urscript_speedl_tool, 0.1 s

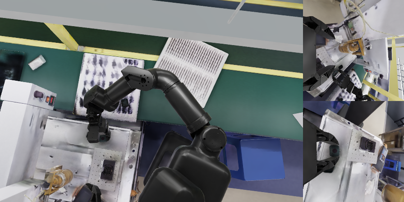R -263 1157 -28, 4 83 -56, -100 0 -7, 45. L -309 950 -244, -62 60 50, 62 -2 79, 94. Camera 1158, 0 99 15, 100 0 0

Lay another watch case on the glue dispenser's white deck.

speedl(in_tool([-0.014, 0.003, 0.020, 0.00, 0.00, 0.00]), a=5) # right
rq_move(179) # right
speedl(in_tool([0.000, 0.000, 0.000, 0.00, 0.00, 0.00]), a=5) # left
rq_move(0) # left
